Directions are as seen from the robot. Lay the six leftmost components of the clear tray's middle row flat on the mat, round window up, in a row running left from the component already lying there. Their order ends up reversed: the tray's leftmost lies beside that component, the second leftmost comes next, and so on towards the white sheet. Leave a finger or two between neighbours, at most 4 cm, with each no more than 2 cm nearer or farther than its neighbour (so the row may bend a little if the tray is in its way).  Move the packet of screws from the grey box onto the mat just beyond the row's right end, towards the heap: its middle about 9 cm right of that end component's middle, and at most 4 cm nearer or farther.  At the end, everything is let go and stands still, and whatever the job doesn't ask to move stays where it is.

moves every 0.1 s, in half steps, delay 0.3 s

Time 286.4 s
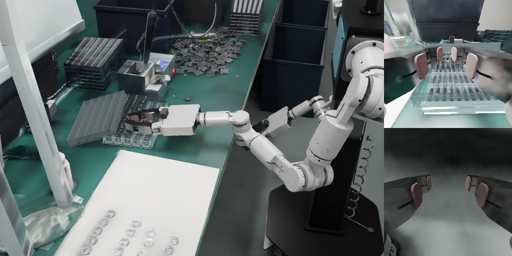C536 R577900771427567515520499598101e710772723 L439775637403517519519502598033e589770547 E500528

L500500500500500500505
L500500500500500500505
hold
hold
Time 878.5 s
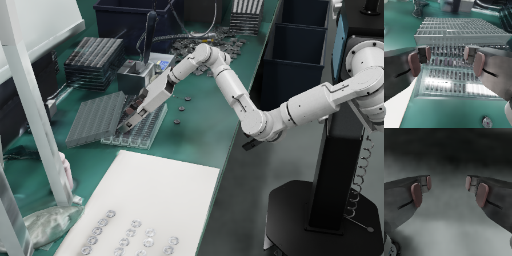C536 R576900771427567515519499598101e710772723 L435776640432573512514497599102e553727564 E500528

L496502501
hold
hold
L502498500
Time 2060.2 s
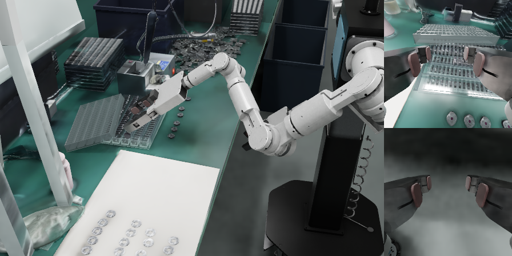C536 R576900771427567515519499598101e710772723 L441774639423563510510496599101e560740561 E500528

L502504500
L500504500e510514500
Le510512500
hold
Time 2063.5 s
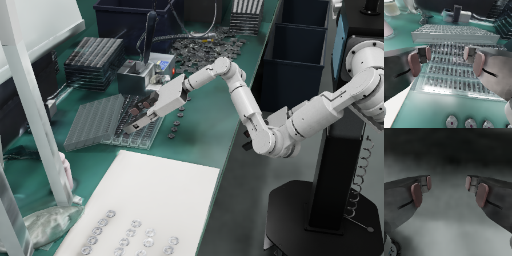C536 R576900771427567515519499598101e710772723 L440775639421561511511496599101e563744562 E500528

L498496500
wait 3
L498496500501500504500
L496496501501500506500
L498498500
L498498500
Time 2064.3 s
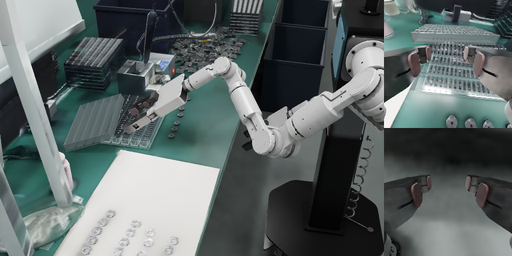C536 R576900771427567515519499598101e710772723 L440775639421560511510496599101e563744562 E500528

L496496501
L496496501
hold
hold
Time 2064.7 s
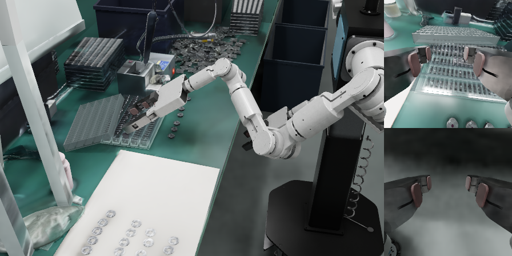C536 R576900771427567515519499598101e710772723 L439774640420559511511496599101e563745562 E500528

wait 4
L498500498
L496500499
hold
L498498500
L496498501
L496498501
hold
hold
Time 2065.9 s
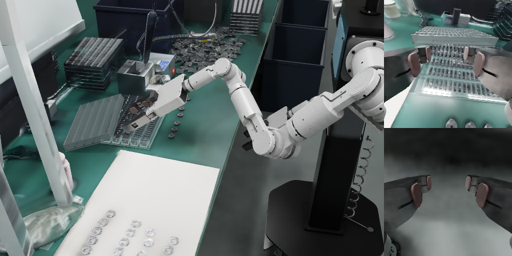C536 R576900771427567515519499598101e710772723 L439774640420559511511496599101e563745562 E500528

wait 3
L498500500
hold
L498498500
L498496500
L498494500
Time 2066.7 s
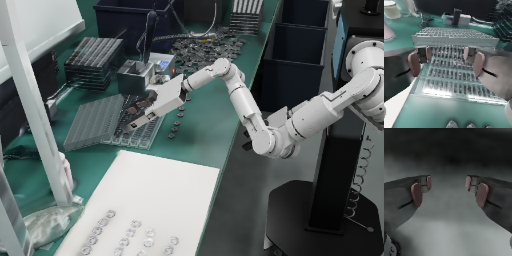C536 R576900771427567515519499598101e710772723 L438774639420559511511496599101e563744562 E500528

L500494498500500502500
L501492496501500504500
L502496498
L501500496500500502500
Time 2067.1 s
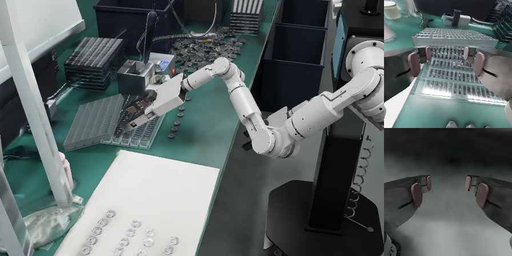C536 R576900771427567515519499598101e710772723 L438773639420558511511496599101e563744562 E500528

L501498496
L501500494500500502500
Le510514498
L501502496e510512500
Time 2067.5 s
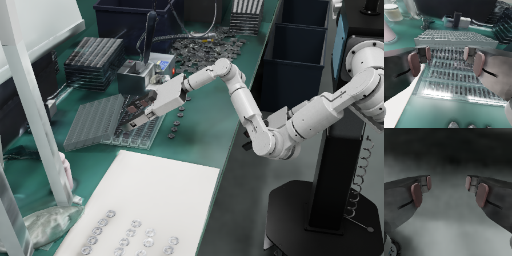C536 R576900771427567515519499598101e710772723 L438772638419557511511496599101e563745561 E500528

L502502498
L502502498
hold
hold
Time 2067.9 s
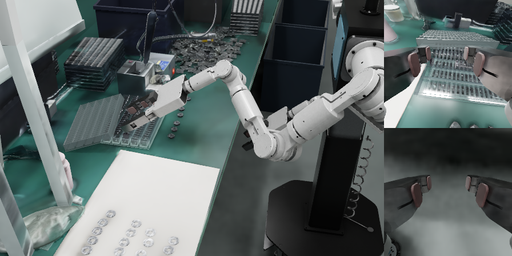C536 R576900771427567515519499598101e710772723 L438772637418556511510496599101e564746560 E500528

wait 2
L504500509
L510498520501500496500
L511498524501500494500
L509496527501500494500
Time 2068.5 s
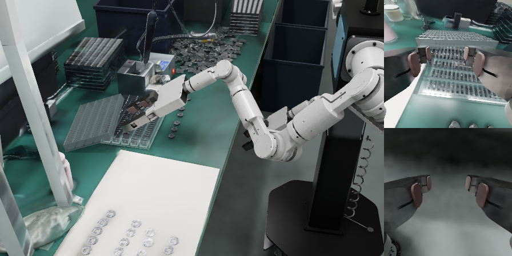C536 R576900771427567515519499598101e710772723 L438772638418556511511495599101e564746561 E500528

L511498526501498494500
L511496526499498494500
L512496528499500494500
L508496521e487480509
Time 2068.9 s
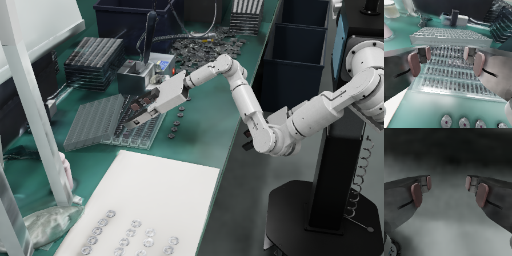C536 R576900771427567515519499598101e710772723 L441772643421560511510495599101e564743566 E500528

L508496519502500498500e487478505
L509498523501500496500
L509496527501498494500
L512496528501498494500
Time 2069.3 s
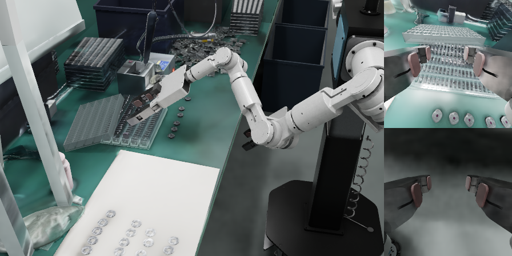C536 R576900771427567515519499598101e710772723 L443771648423563511510494599101e562739571 E500528

L512496528501500494500
L511496526501500494500e489468516
L511496524501498496500e487466515
L506496519
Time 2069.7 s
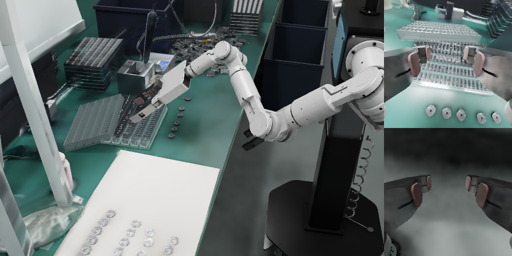C536 R576900771427567515519499598101e710772723 L446771654426566511509494599101e561735575 E500528

L509502517498500490500
L516508517499498482500
L514506520500496482500
L509502515499498486500e485444515
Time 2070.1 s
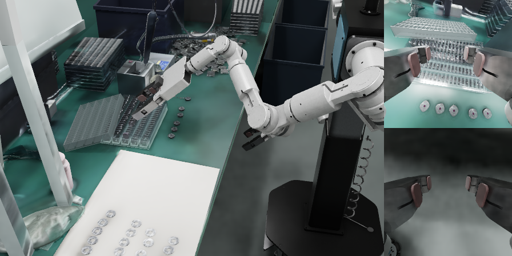C536 R576900771427567515519499598101e710772723 L449773659431572510507493600101e559726580 E500528

L507508507500500492500e483462497
L502514498499500494500
L499512496
L501510496
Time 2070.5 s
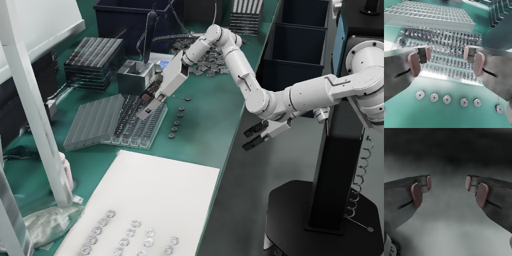C536 R576900771427567515520499598101e710772723 L451774661438578509505493600101e558719585 E500528

L500508500
L500510500
L502508500e494498491
L507504503e495496493
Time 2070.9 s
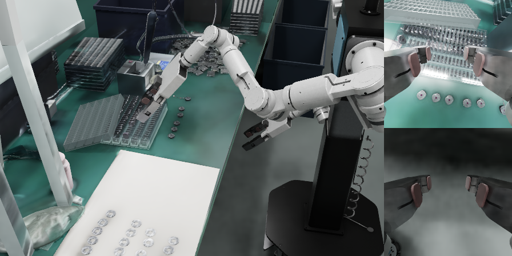C536 R576900771427567515520499598101e710772723 L451776661439579508505493600101e557717584 E500528

L507500505
L509502506
L511502506
L509502506
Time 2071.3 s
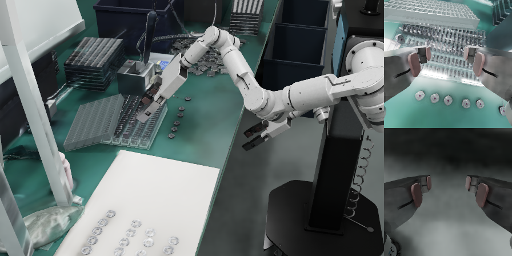C536 R576900771427567515519499598101e710772723 L451777661439579508505493600101e557717583 E500528

L507502505
L509500506
L509502506
L509502504
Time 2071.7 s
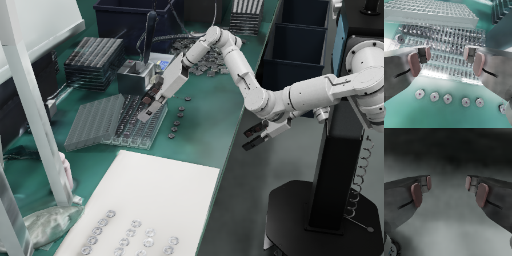C536 R576900771427567515519499598101e710772723 L453777661438578508505494600101e557718584 E500528

L509502504
L507502505
L507502505
L507502505
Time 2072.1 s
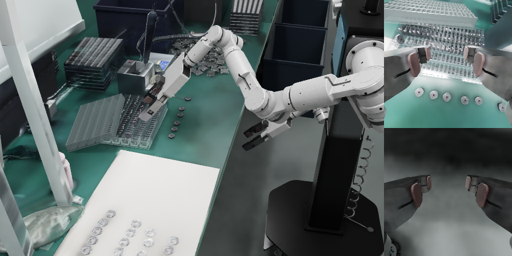C536 R576900771427567515519499598101e710772723 L454776662438578508505494600101e557718584 E500528

L507502505
L503502504
L498500502
L496492501
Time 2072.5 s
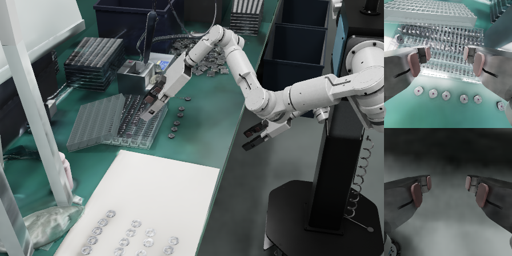C536 R576900771427567515519499598101e710772723 L455776663438578508505494600101e558718585 E500528

L494484501
L496488501
L498496502
hold
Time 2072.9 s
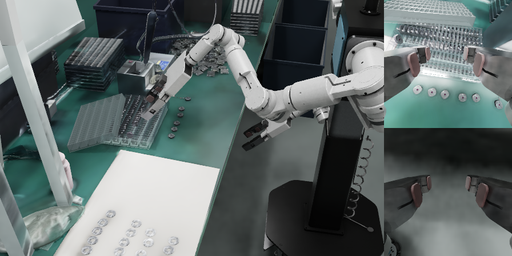C536 R576900771427567515519499598101e710772723 L456776664439579508505493600101e558718585 E500528

hold
hold
hold
L496492491501500504500
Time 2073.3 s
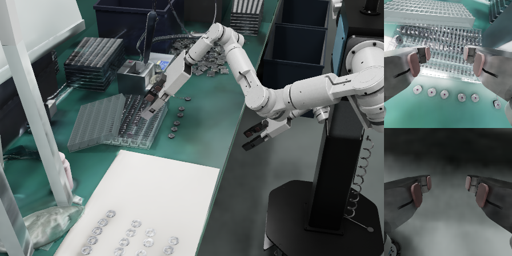C536 R576900771427567515519499598101e710772723 L455775664439578508505493600101e557718584 E500528

L490486482500500508500
L488484478500502508500
L489488478500502508500
L490486480500502508500
L490486480500502508500
L491490483499502506500
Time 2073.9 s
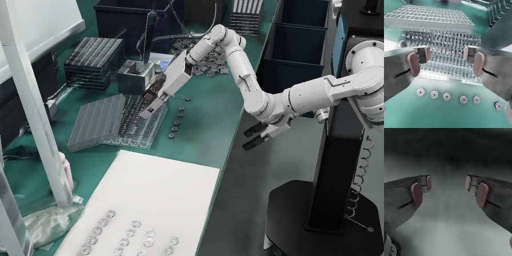C536 R576900771427567515519499598101e710772723 L453772660434575509506493600101e556720581 E500528

L492496481499502504500
L489496478499500506500
L487496474e505524483
L489496474499502504500e505526483
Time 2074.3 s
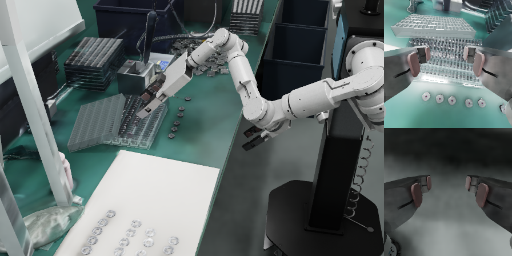C536 R576900771427567515519499598101e710772723 L451769657431572510508494599101e556724576 E500528

L489496476501502506500
L489496476501500504500
L489496474499500504500
L489496478
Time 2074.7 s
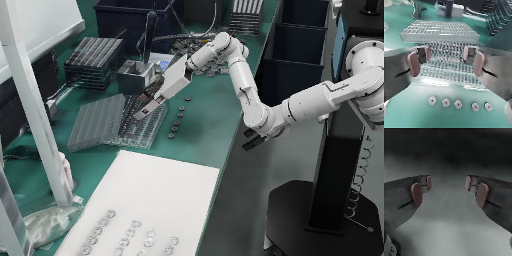C536 R576900771427567515519499598101e710772723 L448768651428569510509495599101e556728572 E500528

L491498477499502504500e509526484
L493496475501502506500e513532481
L495500473501502504500
L493500473501502504500
